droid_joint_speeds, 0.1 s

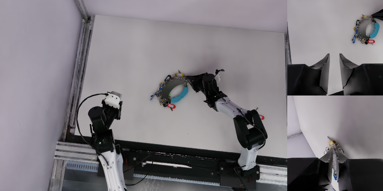R joints 28 120 66 15 2 83, 452 -24 32, 70 36 -62, -48 -41 -77, 2. L joints 21 39 45 -37 32 17, 242 315 232, 87 -24 -43, -26 -97 2, 19. Camera 11 173 1369, 23 3 -97, 11 -99 0

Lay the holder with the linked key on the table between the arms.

[0.00, 0.02, -0.08, 0.09, 0.08, 0.15, 1.00, 0.00, 0.00, 0.00, 0.00, 0.00, 0.00, 0.76]
